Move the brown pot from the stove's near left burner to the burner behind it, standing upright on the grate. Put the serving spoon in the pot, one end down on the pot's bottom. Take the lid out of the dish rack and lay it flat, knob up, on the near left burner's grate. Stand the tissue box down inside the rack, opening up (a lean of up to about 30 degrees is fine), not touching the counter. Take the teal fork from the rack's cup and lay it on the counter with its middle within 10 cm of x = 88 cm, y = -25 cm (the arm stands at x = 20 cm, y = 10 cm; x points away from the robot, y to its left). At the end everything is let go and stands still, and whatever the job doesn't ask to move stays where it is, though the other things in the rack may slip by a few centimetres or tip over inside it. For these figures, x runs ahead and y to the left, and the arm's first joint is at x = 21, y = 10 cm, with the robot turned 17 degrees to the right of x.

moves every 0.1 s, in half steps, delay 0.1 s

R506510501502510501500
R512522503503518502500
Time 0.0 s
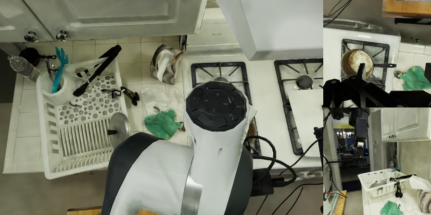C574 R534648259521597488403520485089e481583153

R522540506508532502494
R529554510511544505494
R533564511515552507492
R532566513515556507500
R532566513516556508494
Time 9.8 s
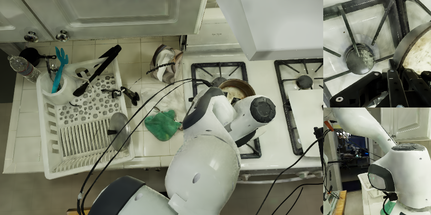C574 R567723308504598519523480595006e499591228

R501508587
R500512592
R502516593
R501518594
R501518583
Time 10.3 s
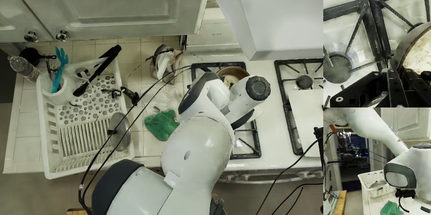C574 R566723321504598519523480595006e499596234

R502532562
R503542544
R503546530
R503544525
R503538525
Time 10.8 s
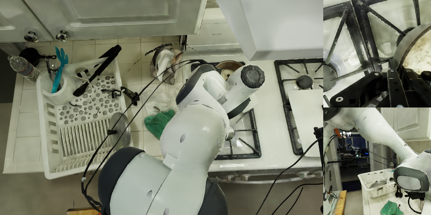C574 R566728329505598518522482596006e499601240

R503532525506500501494
R504522524507500500494
R505520522509502501494
R505520522509502501494
R504524521509502501494
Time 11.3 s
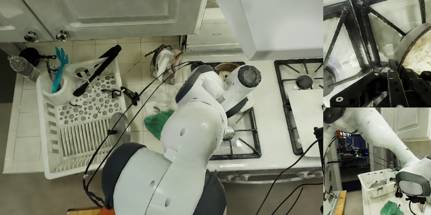C574 R565732329505599516521483596006e500604243

R504522521509502501494
R504518521509502501494
R504514521509502501494
R504510521509502501494
R504508521509502501494
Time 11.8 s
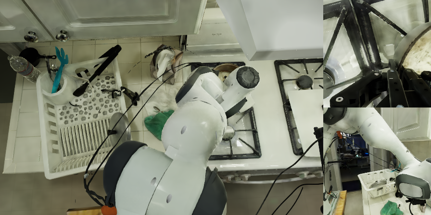C574 R566734330505598517522482596006e501605244

R504506516508500502494
R504506509
R502502504502496501530
R502500501500496500530
R498498499500498500529
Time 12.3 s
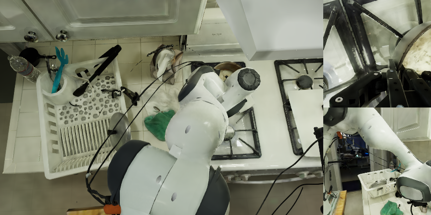C574 R567734332505598521523479595017e502606244

R494504494500498500520
R494506491497498501511
R494508491
R495506490
R495506490
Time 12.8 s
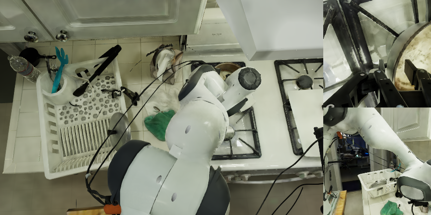C574 R567734333505598521522479595037e502607244

R495504492
R496500495
hold
hold
hold
hold
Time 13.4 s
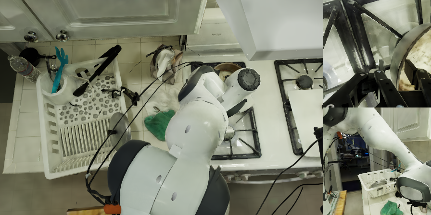C574 R566735332504598520522479595037e502607244

hold
R502498497
R502498497
R502498497
R502498497
R502498497
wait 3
